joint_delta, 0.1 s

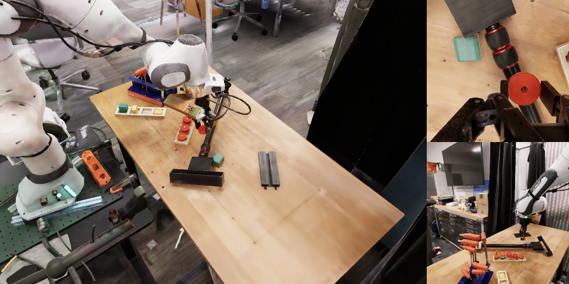R joints -22 4 5 -137 -3 145 -33, 494 -156 111, 5 -6 -100, -33 94 -8, 35. Camera 82 -814 862, 39 56 -73, 82 -57 0

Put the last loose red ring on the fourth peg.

R556470548453491556623465
